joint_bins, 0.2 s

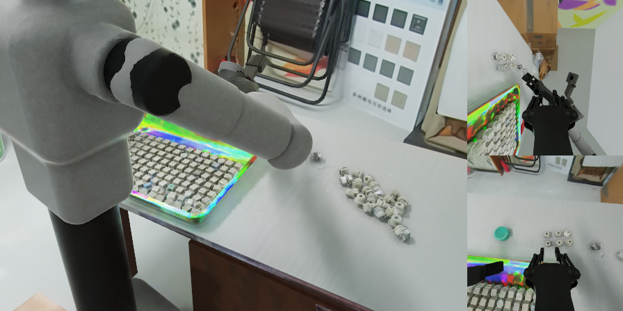R joints 52 13 -76 -76 87 30 -49, 557 34 101, 64 20 -74, 31 -95 0, 29. L joints -25 44 50 -70 -125 35 -31, 508 112 174, 52 -85 0, 0 0 100, 27. Camera -366 -699 777, 62 55 -56, 66 -75 0

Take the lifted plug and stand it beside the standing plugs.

125 138 132 104 135 132 112 105 128 128 128 128 128 128 128 96
